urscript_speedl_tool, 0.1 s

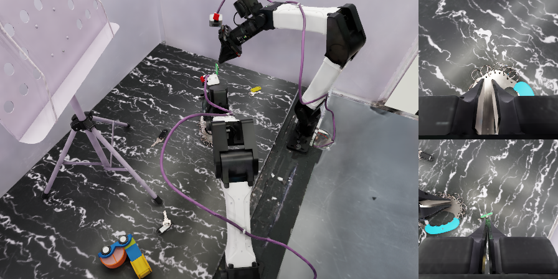R 38 662 891, -78 63 1, 1 1 100, 2. L -8 800 770, -24 45 86, 96 0 27, 14. Camera 844, 0 79 62, 100 0 0

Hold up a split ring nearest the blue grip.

speedl(in_tool([0.000, 0.000, 0.000, 0.00, 0.00, 0.00]), a=5) # right
rq_move(255) # right
speedl(in_tool([-0.031, 0.002, 0.016, -0.01, 0.00, 0.02]), a=5) # left
rq_move(220) # left
